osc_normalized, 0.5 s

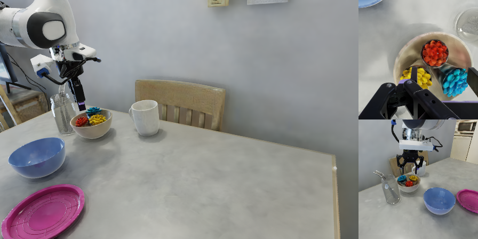R 753 231 139, 5 13 -99, 48 87 13, 68. Camera 283 -465 431, 76 46 -45, 49 -87 -8

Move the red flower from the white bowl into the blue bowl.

[-0.009, 0.043, -0.291, 0.011, 0.001, 0.033, -0.55]
